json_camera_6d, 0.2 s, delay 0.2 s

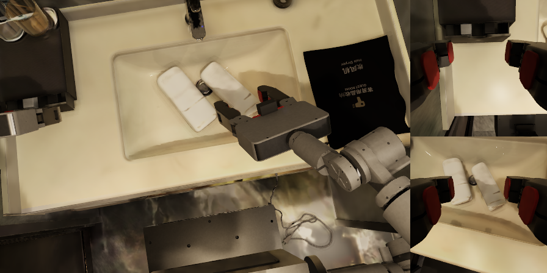R 100 -94 1034, -28 -35 90, 93 -34 16, 106. L -445 -47 979, -5 -13 99, 100 -8 3, 106. Camera 1536, 0 -18 -98
{"right": {"position": [0.100, -0.094, 1.034], "rotation": [-0.247, -0.875, -0.416, 0.928, -0.338, 0.160], "gripper": 0.106}, "left": {"position": [-0.445, -0.047, 0.979], "rotation": [-0.080, -0.988, -0.131, 0.996, -0.085, 0.034], "gripper": 0.106}}

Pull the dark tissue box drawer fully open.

{"right": {"position": [0.101, -0.096, 1.035], "rotation": [-0.245, -0.877, -0.414, 0.929, -0.335, 0.159], "gripper": 0.106}, "left": {"position": [-0.423, -0.059, 0.999], "rotation": [-0.082, -0.993, -0.085, 0.996, -0.085, 0.031], "gripper": 0.106}}
